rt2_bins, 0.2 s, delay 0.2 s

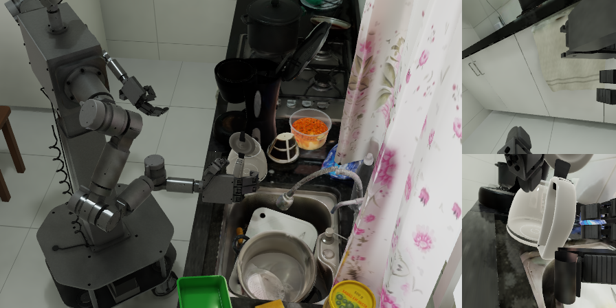R 390 -476 94, 74 62 -26, -50 76 42, 76, tips -59 -49 146, -81 -136 145, -58 -157 143, -5 -90 64. L 448 389 -170, 81 35 -47, 35 -93 -9, 122, tips -62 50 146, -92 188 127, -71 214 122, -11 105 32. Base. Head -40 50. Camera -362 -1685 1516, 38 62 -68, 86 -52 0

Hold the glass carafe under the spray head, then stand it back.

0 133 130 128 128 128 127 95 128 128 128 128 128 128 128 128 128 128 128 128 128 128 128 128 128 128 10 128 128 128 128 128 128 128 128 128 128 128 128 128 128 128 128 128
